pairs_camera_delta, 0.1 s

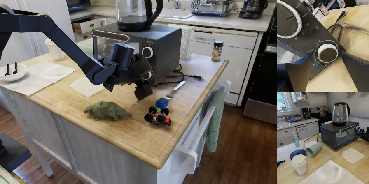R 26 -68 733, 56 -10 82, 43 88 -19, 57. Camera 405, -4 -85 -53

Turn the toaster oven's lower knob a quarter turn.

position x=-4 y=+1 z=-5 rotation rx=+0.0 ry=+0.0 rz=-0.3 grip=-1
